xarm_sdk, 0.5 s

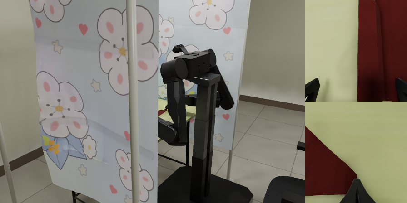R 305 -201 30, 83 4 -56, 4 -100 0, 0. L 298 320 25, 64 20 -74, 4 -97 -22, 99. Camera -757 1456 795, 55 -76 -34, -81 -59 0
right.set_servo_cartesian([304.9, -200.8, 30.4, -179.9, -55.7, 2.5])
right.set_gripper_position(0)
left.set_servo_cartesian([298.4, 320.0, 25.3, -163.2, -39.4, -8.2])
left.set_gripper_position(844)

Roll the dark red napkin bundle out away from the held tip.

right.set_servo_cartesian([299.8, -206.1, 18.7, -180.4, -54.0, 2.1])
left.set_servo_cartesian([313.5, 335.8, 25.8, -163.2, -38.7, -8.4])
left.set_gripper_position(843)
